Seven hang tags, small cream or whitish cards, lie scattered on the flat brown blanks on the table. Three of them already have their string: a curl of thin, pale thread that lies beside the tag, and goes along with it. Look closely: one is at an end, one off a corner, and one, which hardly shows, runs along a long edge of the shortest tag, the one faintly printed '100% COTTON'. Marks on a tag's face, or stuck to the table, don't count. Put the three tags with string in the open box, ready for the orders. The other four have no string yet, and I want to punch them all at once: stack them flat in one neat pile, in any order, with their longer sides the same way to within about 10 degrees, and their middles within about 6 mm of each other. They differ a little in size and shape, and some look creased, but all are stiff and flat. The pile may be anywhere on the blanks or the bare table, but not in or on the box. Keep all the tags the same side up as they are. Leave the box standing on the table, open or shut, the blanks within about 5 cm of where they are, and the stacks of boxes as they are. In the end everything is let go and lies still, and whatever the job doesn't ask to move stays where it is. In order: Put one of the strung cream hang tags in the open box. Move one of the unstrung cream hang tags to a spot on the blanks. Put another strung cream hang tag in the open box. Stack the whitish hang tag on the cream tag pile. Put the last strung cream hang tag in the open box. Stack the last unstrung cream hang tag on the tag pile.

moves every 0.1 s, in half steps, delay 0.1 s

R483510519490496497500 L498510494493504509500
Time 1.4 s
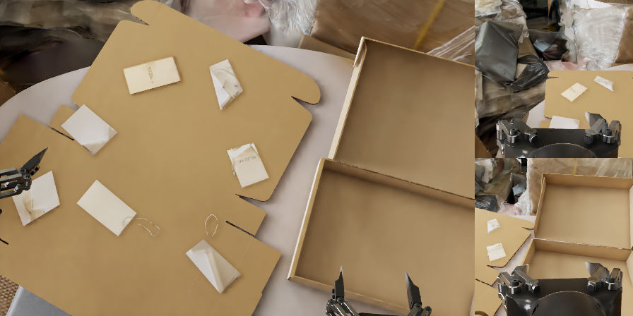C575 R550740275507558581600500492088e521651140 L425738324539558572588500452088e348664199

R469520536477494494500 L495520490485508519500
R456512555475490494493 L497516492486510523500
R454512557477490494493 L499516492485510521500
R456514557477490494491 L499518490483510519495
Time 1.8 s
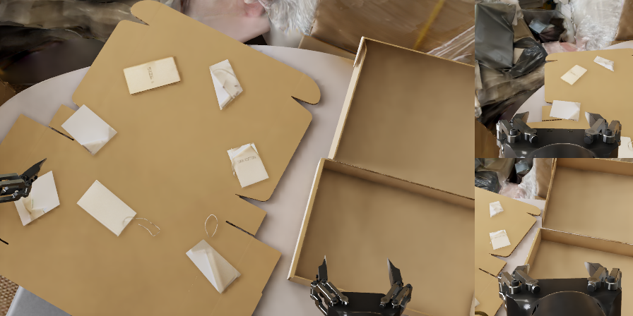C575 R543746282506572569600494497083e528657147 L423743320533572561584507446088e344666206

R454516557477490494495 L497518492483512519495e467518567
R456514559477488494494e587534590 L499518492483512519494e386482673
R454516557476488496500e676470638 L497520492483514521500
R462518553475486494493 L495526486482520525500e396442752
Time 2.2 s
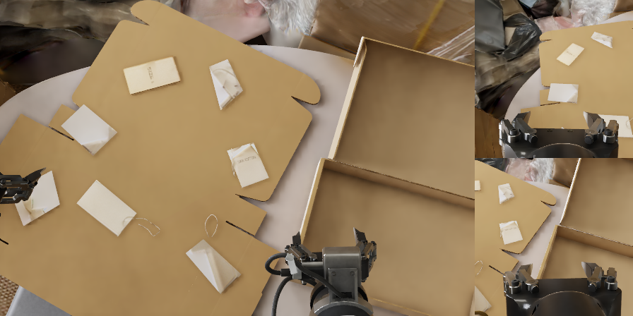C575 R533750294504583556600492505076e544662167 L423748318527583549580509441082e334665229

R465526545471486490495e654440695 L493526488482520523500e449448716
R466524551473486492493e607450701 L493526492483518521495
R466522555473486492500e579446709 L494524494483516519495
R472522558471486492495e554440715 L493524492483516519495
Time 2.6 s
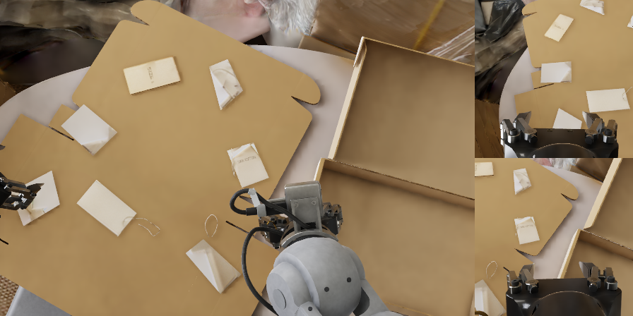C575 R524755301501592540599492514068e568652202 L422753313519593533571510430079e325656269

R470522560471484492500e528436717 L490524497483516519500
R475520564473484492500e501432708 L490524497481516517500
R481518566475486492500 L488524499483516517500
R480520554478488496500 L488522501485514515500
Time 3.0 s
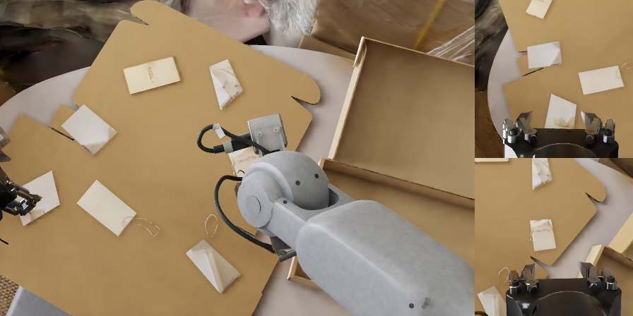C575 R516759310500597522597494525066e572643237 L421758311512597519563507423077e329649290

R481516547482490497500e455440634 L492520499485512513500e549458591
R493514537486492495500e456444607 L494516502489510511500e545462575
R502506526494496496500 L497508508496506506500
R499506518494496498500 L496506504496506504500
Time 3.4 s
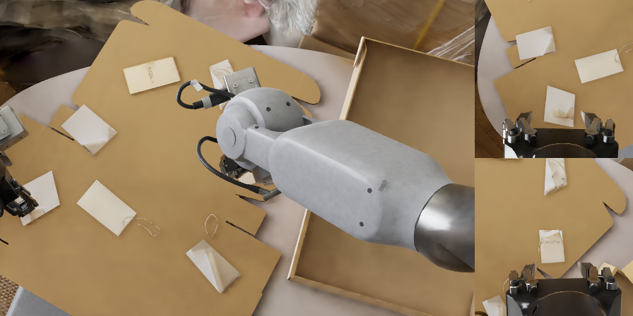C575 R511762319500599510595496532066e563632263 L419761310504600509556505417077e338642307

R491508513492496501500e470474550 L498508496492506505500
R487504521494496498500e464470555 L498508498492504505500e527482534
R499504518494498498500 L498506502494504504500
R497506514494498500500 L498506502
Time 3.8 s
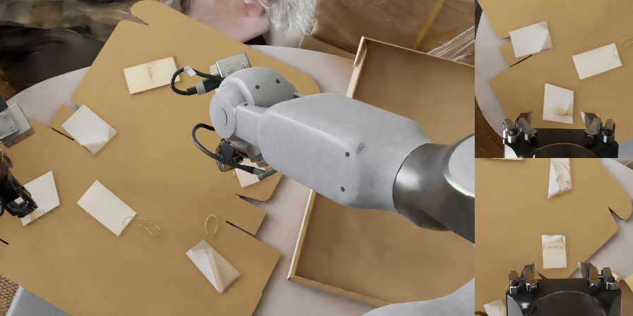C575 R508764320500600505594498534066e558628270 L419763309502600504554502416077e341639312

R497506514496498498500e471476536 L498506500496502502500
R493504513496496498500e465472543 L498506496494504502500e526480528
R495502514496496498500 L498506502496504504500e530478532
R501502510 L498504504
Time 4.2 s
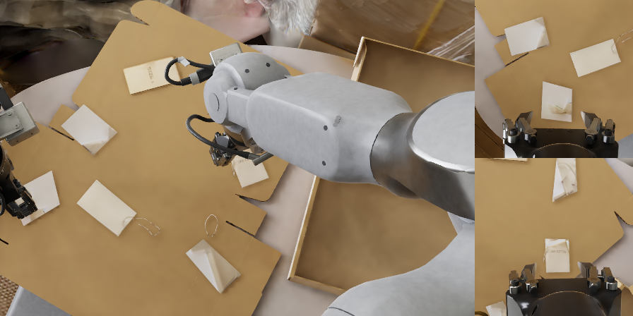C575 R507765323500600501593500537066e552625277 L418764308500600500552500414077e345637316

R500500504e485482517 L500502504
Re487482515 Le507492508
R502498504 Le505492508
hold
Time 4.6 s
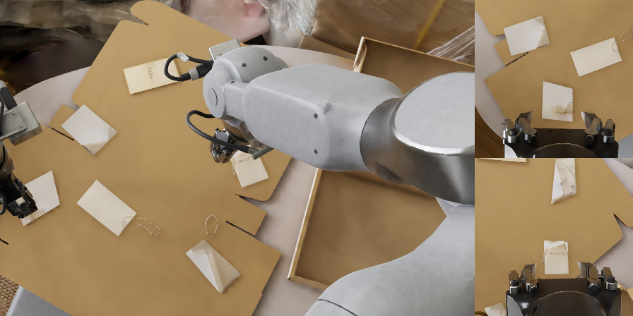C575 R507765323500600501593499536066e550623280 L418764308499600500551500414077e347636318

hold
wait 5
R502522498500500500491 L500522500500500500493
R504546498500500500491 L502546498500502500493
R505562492498500500491 L498560494500502500492
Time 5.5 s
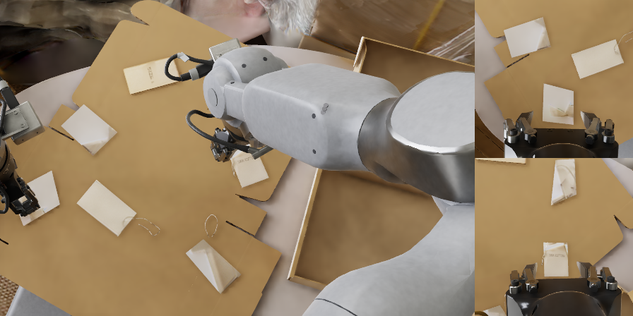C575 R507769324500600501593500537058e548625281 L419768309500600500551500414071e350637319

R506562494e464522525 L498562494e544514525
R504546498e464508527 L496546496e546500529
R508528499 L492530505
R506516502 L494516504
